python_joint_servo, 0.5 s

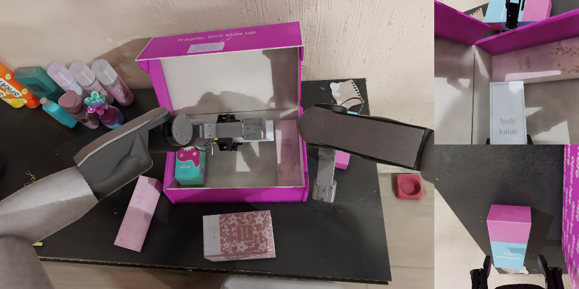R joints 108 21 -130 -88 -12 -7 59, 522 -141 73, 38 -20 -90, 25 96 -11, 69. L joints -88 46 104 -93 -32 29 -31, 534 104 82, 41 -36 -84, -90 -4 -43, 49. Camera 158 -18 838, 40 20 -89, 7 -98 -19
right.servo_j([1.877, 0.374, -2.265, -1.531, -0.202, -0.115, 1.038])
right.gripper.move(0.069)
left.servo_j([-1.530, 0.795, 1.821, -1.628, -0.567, 0.506, -0.538])
left.gripper.move(0.049)

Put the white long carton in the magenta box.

right.gripper.move(0.070)
left.servo_j([-1.493, 0.782, 1.833, -1.605, -0.559, 0.485, -0.511])
left.gripper.move(0.062)
